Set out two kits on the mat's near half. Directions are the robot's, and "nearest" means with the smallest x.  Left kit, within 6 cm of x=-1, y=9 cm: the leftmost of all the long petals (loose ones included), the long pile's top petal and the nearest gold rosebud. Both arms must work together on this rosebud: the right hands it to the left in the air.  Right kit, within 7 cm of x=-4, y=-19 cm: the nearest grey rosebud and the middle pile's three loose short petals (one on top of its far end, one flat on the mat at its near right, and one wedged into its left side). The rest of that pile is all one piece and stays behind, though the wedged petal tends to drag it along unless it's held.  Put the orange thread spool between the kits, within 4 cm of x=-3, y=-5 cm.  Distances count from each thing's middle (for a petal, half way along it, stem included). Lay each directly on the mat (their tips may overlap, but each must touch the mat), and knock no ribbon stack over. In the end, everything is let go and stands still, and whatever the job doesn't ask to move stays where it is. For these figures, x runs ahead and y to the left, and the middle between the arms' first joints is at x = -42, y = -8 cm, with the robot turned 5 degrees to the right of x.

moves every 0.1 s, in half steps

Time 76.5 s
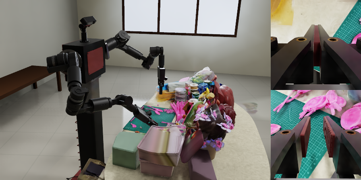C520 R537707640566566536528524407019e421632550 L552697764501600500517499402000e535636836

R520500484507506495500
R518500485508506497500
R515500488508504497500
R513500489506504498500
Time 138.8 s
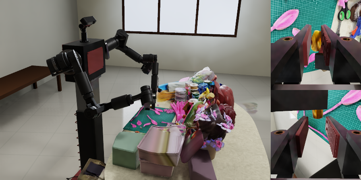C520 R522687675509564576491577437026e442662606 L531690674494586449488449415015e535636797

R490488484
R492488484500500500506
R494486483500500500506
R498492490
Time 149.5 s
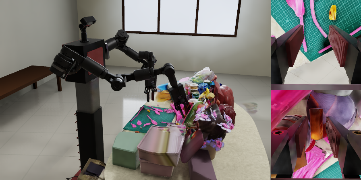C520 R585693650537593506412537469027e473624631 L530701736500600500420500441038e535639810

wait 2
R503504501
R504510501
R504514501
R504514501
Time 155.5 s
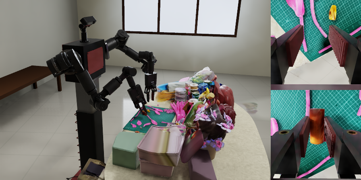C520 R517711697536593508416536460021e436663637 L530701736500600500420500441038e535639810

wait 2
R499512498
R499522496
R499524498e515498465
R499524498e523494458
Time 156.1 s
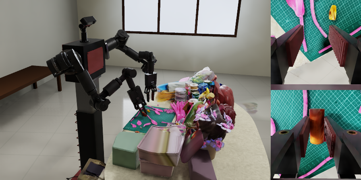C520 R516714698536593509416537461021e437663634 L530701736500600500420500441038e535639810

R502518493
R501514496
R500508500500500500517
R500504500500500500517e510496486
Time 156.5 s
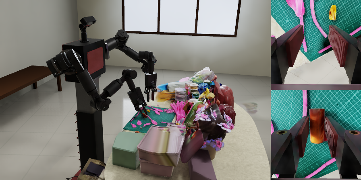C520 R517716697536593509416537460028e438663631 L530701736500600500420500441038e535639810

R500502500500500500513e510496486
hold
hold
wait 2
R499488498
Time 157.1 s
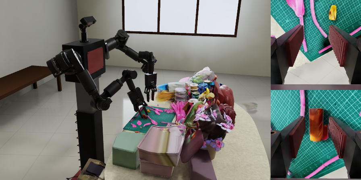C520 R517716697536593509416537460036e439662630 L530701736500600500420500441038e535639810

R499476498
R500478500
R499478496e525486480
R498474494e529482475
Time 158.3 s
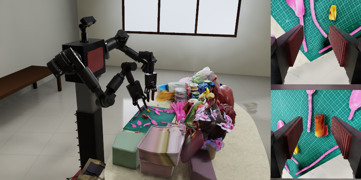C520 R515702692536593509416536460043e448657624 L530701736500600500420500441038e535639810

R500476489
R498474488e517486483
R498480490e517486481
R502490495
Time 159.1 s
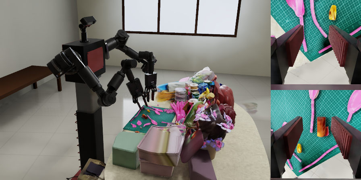C520 R515696690536593509416537460043e451654622 L530701736500600500420500441038e535639810

hold
hold
hold
hold
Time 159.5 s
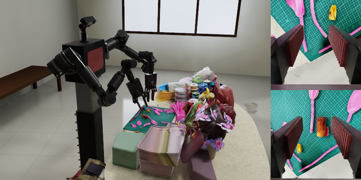C520 R515696690536593509416537460043e451654622 L530701736500600500420500441038e535639810

hold
hold
hold
hold
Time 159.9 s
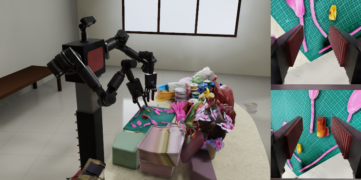C520 R515696690536593509416537460043e451654622 L530701736500600500420500441038e535639810

done
